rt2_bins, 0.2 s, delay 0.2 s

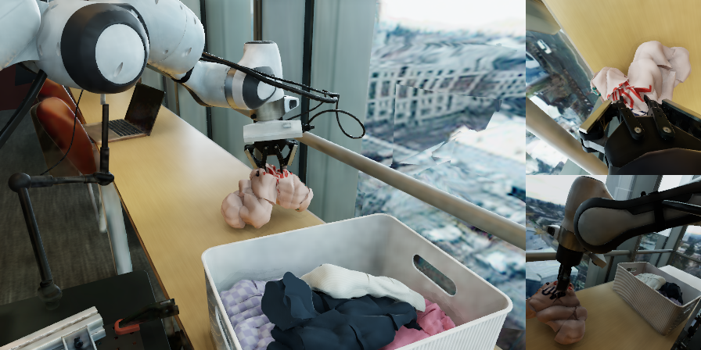R 686 451 125, 14 8 -99, -92 38 -10, 39. Camera 295 -420 527, 35 85 -39, 92 -38 0

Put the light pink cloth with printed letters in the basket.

0 127 120 152 127 130 127 255
